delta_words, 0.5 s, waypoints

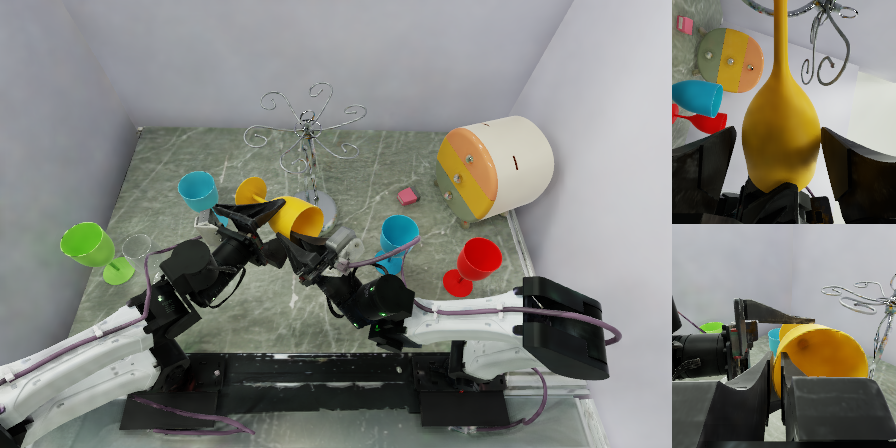R -66 546 305, -69 -36 63, 67 0 74, 6. L -75 572 351, 54 4 84, -24 -95 20, 86. Camera 854, 3 86 52, 100 -4 0

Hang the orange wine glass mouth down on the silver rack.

R left 1 near 1 tipaway 0 close 6 L right 7 up 8 away 2 tipaway 1 cw 1 tipright 1 open 1
